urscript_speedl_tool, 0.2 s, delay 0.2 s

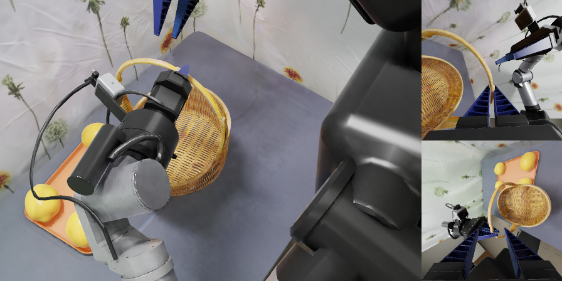R -76 531 562, -32 72 -62, 40 70 59, 59. L -46 574 511, 22 19 96, 36 -93 10, 9. Camera 968, 0 84 54, 100 0 0

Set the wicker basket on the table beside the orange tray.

speedl(in_tool([0.002, 0.006, 0.010, -0.02, 0.00, 0.00]), a=5) # right
rq_move(108) # right
speedl(in_tool([0.087, -0.058, -0.094, 0.09, 0.30, -0.05]), a=5) # left
rq_move(255) # left
